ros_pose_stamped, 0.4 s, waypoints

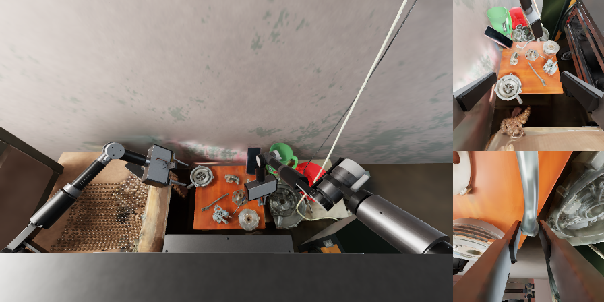R 443 -172 28, -35 -12 -93, 33 -94 0, 20. L 496 188 266, 1 -71 -70, -100 -1 0, 82. Base. Camera 146 0 1030, 52 1 -85, 0 -100 -1
right_pose: {position: {x: 0.4428, y: -0.1722, z: 0.0281}, orientation: {x: 0.967, y: 0.167, z: -0.188, w: 0.030}}
right_gripper: {position: 0.0205}
left_pose: {position: {x: 0.4960, y: 0.1884, z: 0.2657}, orientation: {x: 0.656, y: -0.648, z: 0.276, w: 0.270}}
left_gripper: {position: 0.0818}
base: {forward: 0.0000, left: 0.0000, turn_left: 0.000}

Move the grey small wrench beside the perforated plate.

right_pose: {position: {x: 0.4436, y: -0.1722, z: 0.0216}, orientation: {x: 0.968, y: 0.166, z: -0.187, w: 0.029}}
right_gripper: {position: 0.0143}
left_pose: {position: {x: 0.4959, y: 0.1883, z: 0.2649}, orientation: {x: 0.656, y: -0.648, z: 0.276, w: 0.270}}
